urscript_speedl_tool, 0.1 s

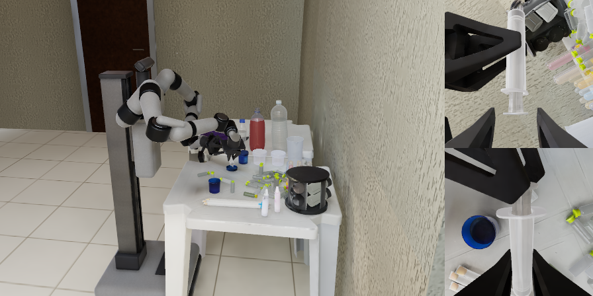R 38 665 1684, -12 91 40, 97 1 26, 17. L 19 639 1747, 85 9 -51, 20 86 47, 37. Camera 832, 0 34 94, 100 0 0

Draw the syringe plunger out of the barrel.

speedl(in_tool([0.000, 0.000, 0.000, 0.00, 0.00, 0.00]), a=5) # right
rq_move(225) # right
speedl(in_tool([0.008, 0.001, 0.010, 0.00, 0.00, 0.00]), a=5) # left
rq_move(153) # left
